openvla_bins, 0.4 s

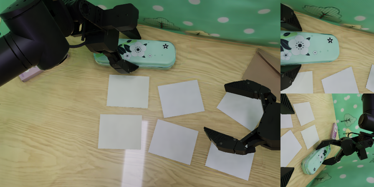R 155 29 676, -80 -26 54, 48 -82 31, 108. L -13 -111 813, 50 18 85, -8 98 -16, 76. Camera 766, 0 -30 -96

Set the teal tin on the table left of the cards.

126 128 129 128 126 127 255 125 130 123 128 128 128 82
